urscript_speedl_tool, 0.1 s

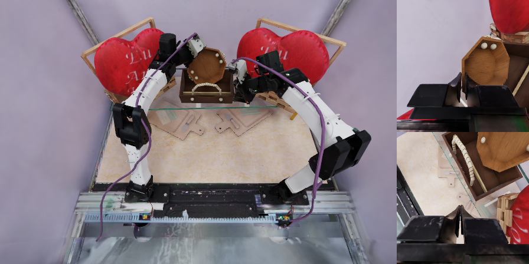R 131 586 481, -66 65 38, 50 1 87, 0. L -30 540 712, 69 21 69, 49 55 -67, 6. Camera 863, -3 88 48, 100 4 0

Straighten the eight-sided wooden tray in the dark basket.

speedl(in_tool([0.000, 0.000, 0.000, 0.00, 0.00, 0.00]), a=5) # right
rq_move(255) # right
speedl(in_tool([0.058, 0.002, 0.017, -0.27, -0.11, 0.62]), a=5) # left
rq_move(255) # left
